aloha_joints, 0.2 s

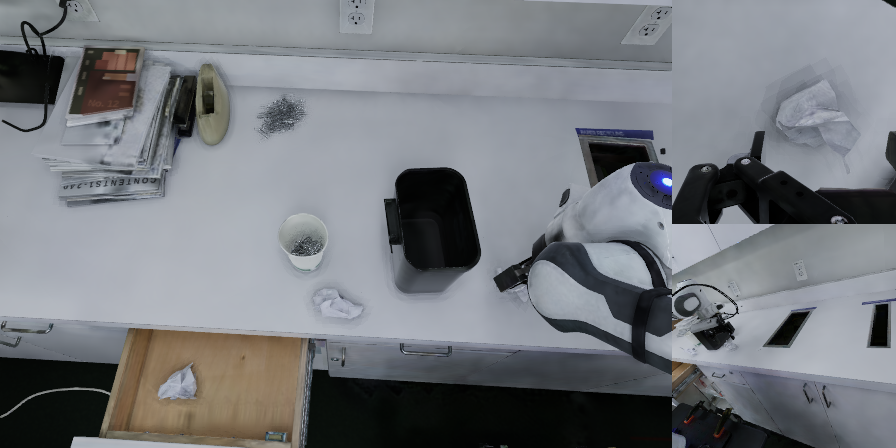R joints -9 3 15 -140 3 147 -20, 493 65 60, 4 4 -100, -39 92 2, 88. Camera 227 397 792, 45 0 -89, 1 -100 0
[-0.149, 0.053, 0.266, -2.445, 0.056, 2.558, -0.349, 1.00]

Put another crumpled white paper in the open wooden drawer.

[-0.145, 0.154, 0.259, -2.438, -0.012, 2.660, -0.354, 1.00]
